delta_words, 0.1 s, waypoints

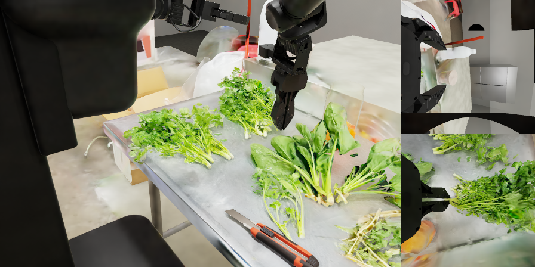R 238 454 881, -3 100 7, 92 0 39, 6. L 145 205 1169, 87 27 42, 43 0 -90, 108. Camera 496, 0 48 88, 100 0 0

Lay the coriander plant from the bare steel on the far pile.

R left 2 down 1 near 1 tipaway 0 open 29 L right 1
